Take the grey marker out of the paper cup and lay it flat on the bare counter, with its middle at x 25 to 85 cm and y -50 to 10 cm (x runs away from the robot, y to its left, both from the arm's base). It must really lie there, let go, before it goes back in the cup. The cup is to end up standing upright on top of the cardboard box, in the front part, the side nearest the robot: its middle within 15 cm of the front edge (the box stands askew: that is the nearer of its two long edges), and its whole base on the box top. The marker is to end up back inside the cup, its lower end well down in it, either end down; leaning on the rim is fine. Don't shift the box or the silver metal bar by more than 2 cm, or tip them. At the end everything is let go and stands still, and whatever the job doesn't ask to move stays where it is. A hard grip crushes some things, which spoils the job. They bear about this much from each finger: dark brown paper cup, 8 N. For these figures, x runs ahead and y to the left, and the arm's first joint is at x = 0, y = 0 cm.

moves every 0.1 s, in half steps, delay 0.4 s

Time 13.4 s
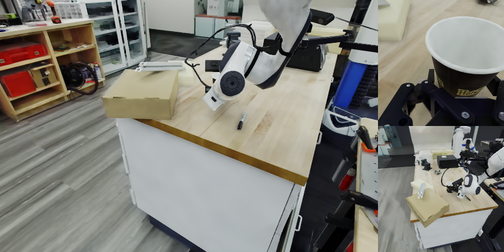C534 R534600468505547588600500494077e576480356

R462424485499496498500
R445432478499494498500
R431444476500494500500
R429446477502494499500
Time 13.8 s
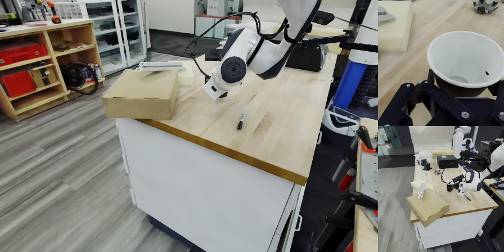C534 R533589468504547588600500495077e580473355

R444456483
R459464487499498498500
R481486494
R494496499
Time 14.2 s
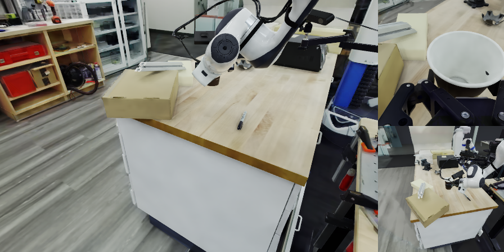C534 R520575464500547588600500499077e584465353

R504504502
hold
hold
hold
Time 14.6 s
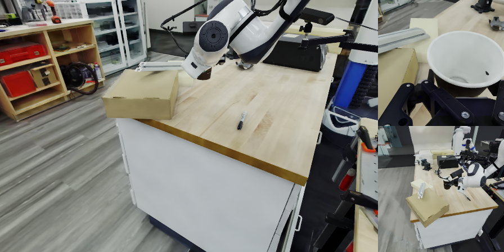C534 R513569461499547588600500501077e585464352

hold
R479500495500498500500
R459500487500496500500
R429498480500494500500
R417498476500492500500
R404496473500492500500
R403498471500492500500
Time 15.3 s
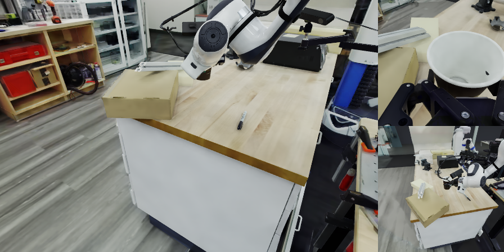C534 R511569461498547588600500502077e585465352

R400498470500492500500
R400498470500490500500
R405498474500492500500
R408500475500492500500
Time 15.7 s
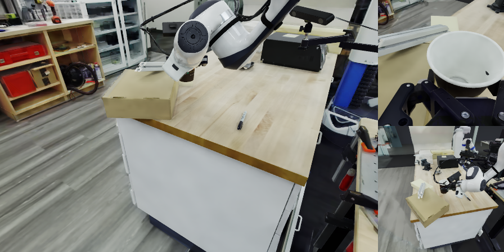C534 R493568455492547588600500509077e581470351

R433516482
R455532488500496497500
R482534498
R493526500
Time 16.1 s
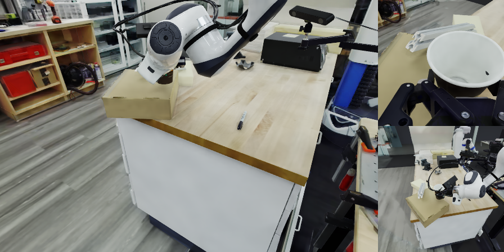C534 R473568448486547587599500516077e576479352

R500520500
R499524498
R497514500501500502511
R497502500501500502511
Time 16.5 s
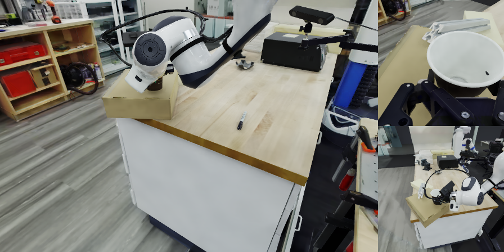C534 R465574446484547587598499518077e572487353

R498494501501500502508
hold
hold
hold
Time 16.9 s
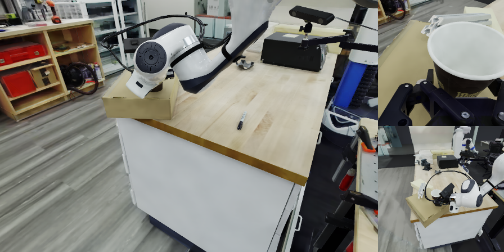C534 R465577446485547587598499518084e571490354

hold
R504488478
R509478457
R518460428
R525454418499502498500
R554476442483510497500
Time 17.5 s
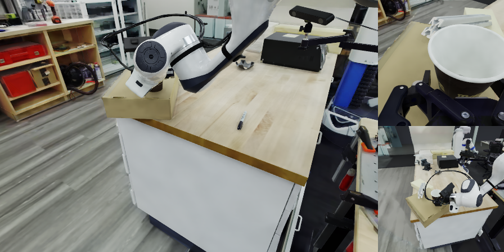C534 R465577446484547587598500518088e571488353

R581500469469518495500
R595518499461520493500
R590520502460518496500
R588526496459518497500
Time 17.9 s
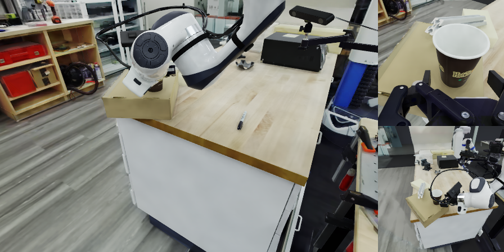C534 R468570432485549586599500517088e575478347

R588524496458518500500
R591522497460518502500
R594524497460518502500
R601530494461518503460
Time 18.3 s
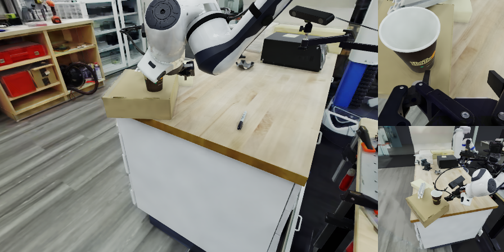C534 R487573430498569572600500502088e584466351

R605532496462518505460
R610534495463516507463
R609536494464516508473
R607534495467516509482
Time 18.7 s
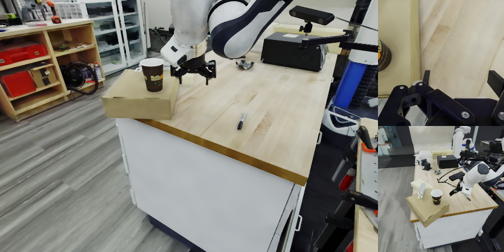C534 R506578431506587549599500487086e593458359

R607534495468516510491
R603534496468514510500
R599536498469514512500
R565542498480508510500
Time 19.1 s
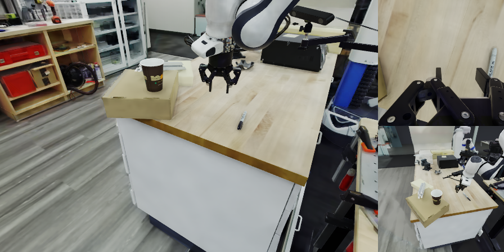C534 R530585431507597525596499474053e604452365

R532548497487504507500
R501530492495502503500
R495510496
R498492501
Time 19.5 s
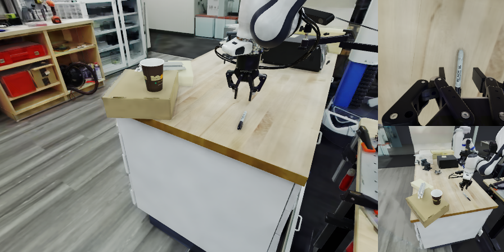C534 R550592431503600505593499463048e612449370

R499496496
hold
hold
hold
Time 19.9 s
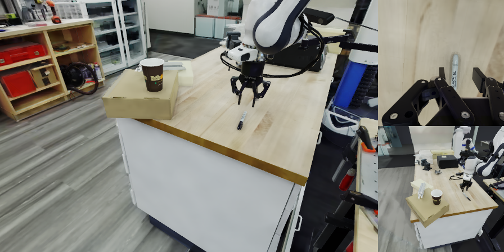C534 R554598431500600500592500461048e612451374

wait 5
R504516509500500500486
R507534517500500500486
R506546518500500500489
R501542512
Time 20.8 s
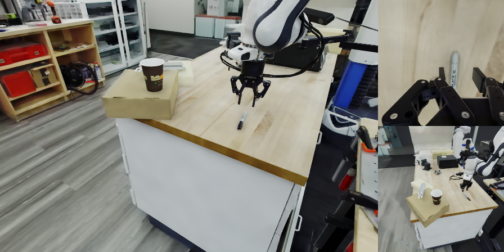C534 R554598430500600500592500462048e613451374

R497530502
R498526501
R500516500
R500506503
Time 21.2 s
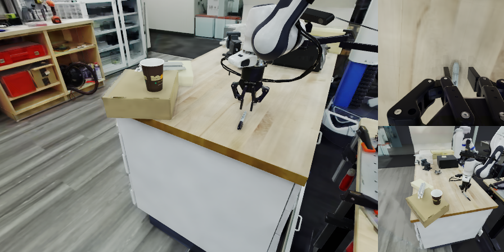C534 R555605433500600499592499461034e610454378

hold
hold
R501500502502502499466
R501498502502502499466
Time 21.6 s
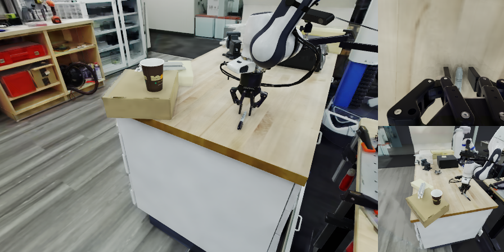C534 R555609433500600499592500462034e608457380

R500500500500500500469
R502500499500500500479
R502500499500500500488
R502500499500500500490
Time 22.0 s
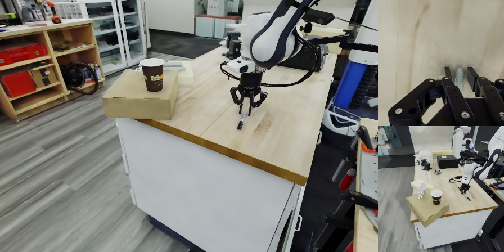C534 R555609433500600499592500461026e608457380

R502478499500500500490
R500454500500500500490
R482418506506496498490
R464400508511494495490
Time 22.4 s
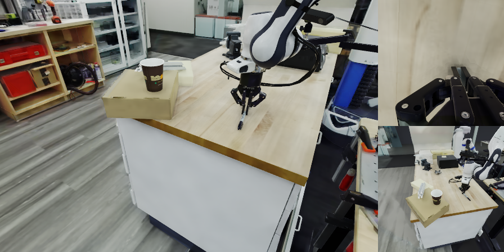C534 R555609433500600500592500461010e609456380

R439404511520490490490
R428414517525488490490
R423420523527488490490
R426418523527488490490
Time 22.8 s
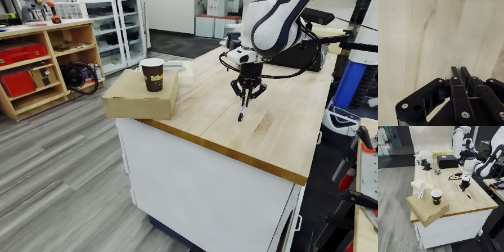C534 R553601434500600501593500462010e611453376

R424414525529486489490
R423414523527486490490
R423416526527488493490
R424416527528488495490
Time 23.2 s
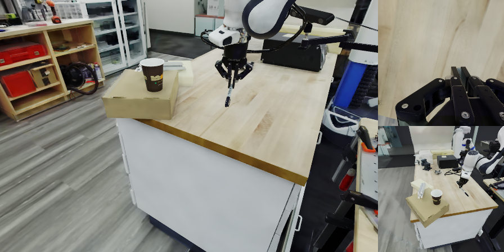C534 R537580437505598520596501472010e610449367

R421418524530488493490
R420416523529488496490
R420414525529488496490
R424414527529486496490
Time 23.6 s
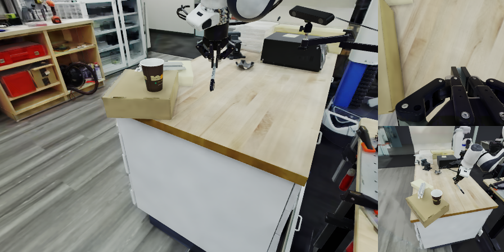C534 R520562442507591540598500483010e607449362

R417422525530486498490
R410426525532486500490
R402444528534484500490
R394454531538484502490
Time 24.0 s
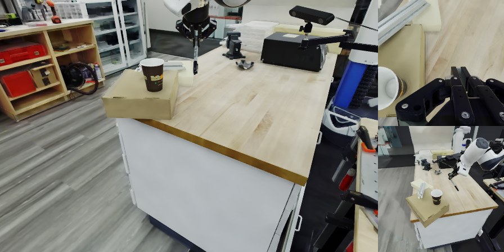C534 R506547446505582556600500492010e603451360

R393476530540484504490
R396486530538484505490
R418494526528486505490
R436492521521490505490
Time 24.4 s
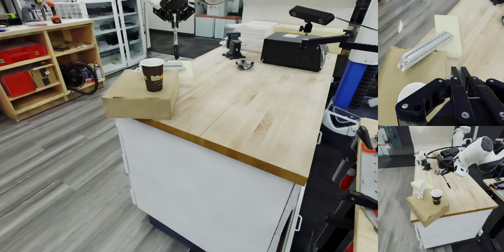C534 R484531451496565576600499505010e594458359

R469488512511494502490
R490492503
R503494500
R503494500
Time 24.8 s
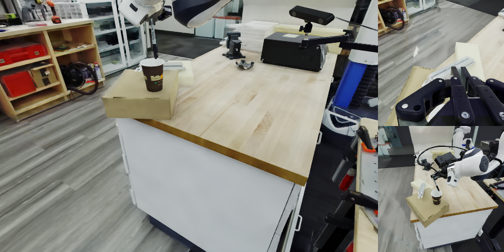C534 R467530456486547587599499516010e583469359

R500496500
hold
R500496500
hold
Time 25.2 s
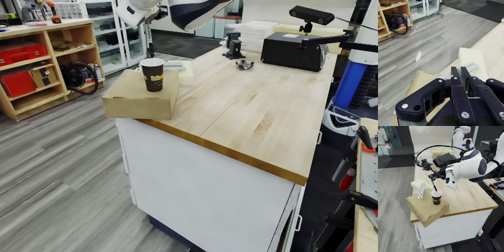C534 R463529457484543589598499518010e581472360

hold
hold
R502520499
R502540496
R501564492
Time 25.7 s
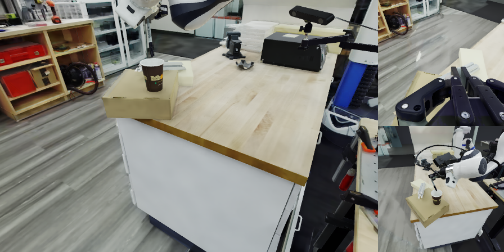C534 R463528457484543589598499518010e581472360

R499570491
R500568490
R500566493
R501550494
R500538497
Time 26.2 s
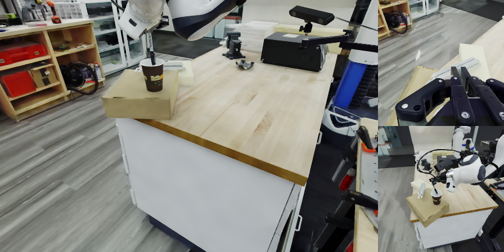C534 R463538456484543589598499518010e580474359

R499528498
R499528496
R499518498500500500522
R497504500501500502522
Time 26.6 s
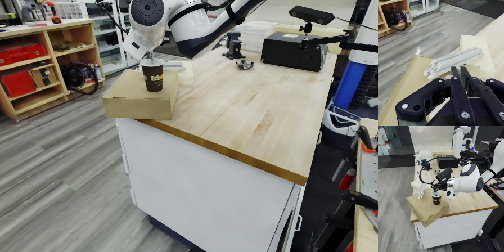C534 R464550454484543589598499518010e577479359

R498496501501500502522
R500500500500500500513
hold
hold
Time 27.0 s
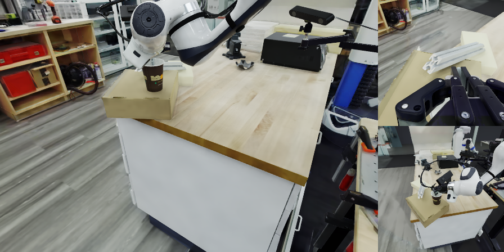C534 R464555454484542589598499518015e576480359

hold
R503486483
R506470467
R513448439500500500540
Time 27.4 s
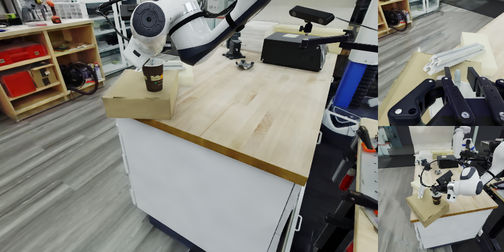C534 R464555454484542589598500518032e576480358

R518440426500502500540
R517448434500502500540
R513462449499502498540
R508486480499500498536
R504498495500500500527
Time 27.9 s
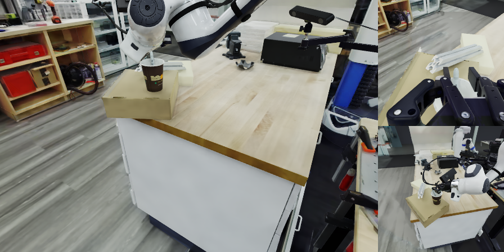C534 R464549448483542589598500519035e578475356

R502504503500500500518
R500502500500500500510
hold
hold
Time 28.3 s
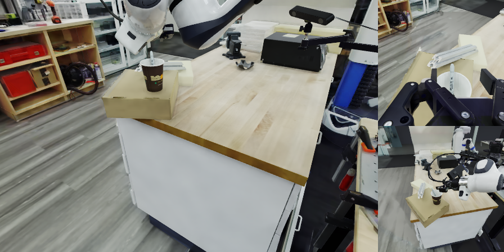C534 R467540437484543589598500518074e583467350

hold
hold
hold
hold
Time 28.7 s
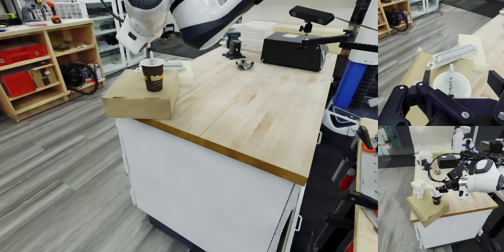C534 R467540437484543589598500518088e583467351

hold
hold
hold
hold
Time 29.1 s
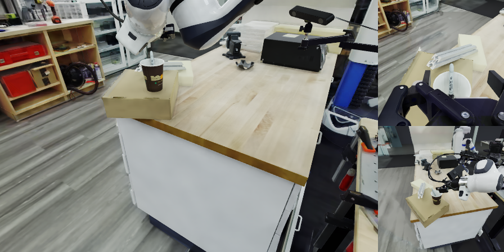C534 R467540437484543589598500518088e583467351

hold
hold
hold
hold
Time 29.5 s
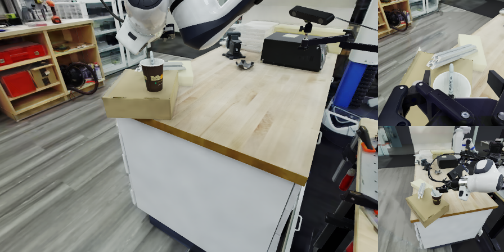C534 R467540437484543589598500518088e583467351

done
